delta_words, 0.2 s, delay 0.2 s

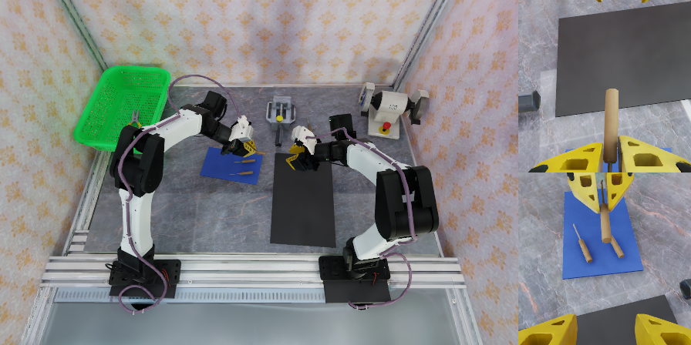R 95 794 509, -80 54 24, 30 1 95, 31. L -28 812 545, 82 55 -15, -20 4 -98, 7. Camera 928, -1 87 49, 100 1 0

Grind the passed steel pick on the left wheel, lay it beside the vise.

R tipaway 0 open 1 L right 54 up 17 near 11 tipaway 1 cw 6 tipright 1 close 7
